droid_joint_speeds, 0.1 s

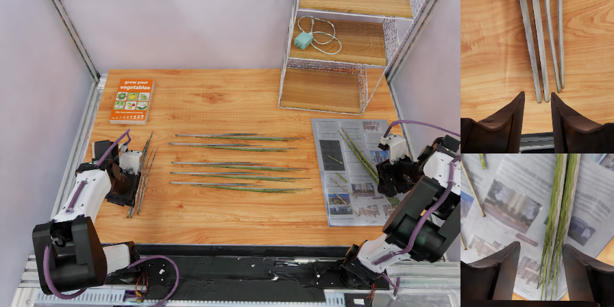R joints -38 88 57 -50 -28 -65, 249 -440 63, 40 27 -88, 49 -87 -4, 45. L joints 10 71 39 -45 3 20, 195 341 40, 23 -2 -97, -17 -98 -2, 23. Camera -168 8 960, 50 2 -86, 2 -100 -2

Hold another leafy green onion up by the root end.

[0.20, -0.20, -0.15, -0.07, -0.24, -0.08, 0.45, -0.16, 0.05, 0.13, -0.11, 0.04, 0.23, 0.72]
